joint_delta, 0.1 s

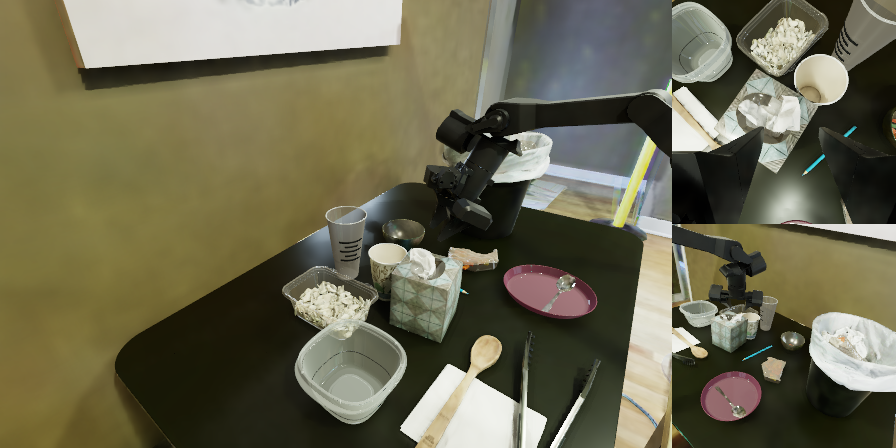R joints -6 129 118 -61 -22 -47, 511 14 198, 31 34 -89, 71 -70 -2, 51. Camera 216 605 545, 62 -63 -46, -72 -69 -3

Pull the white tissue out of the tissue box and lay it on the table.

R505506489521503508501
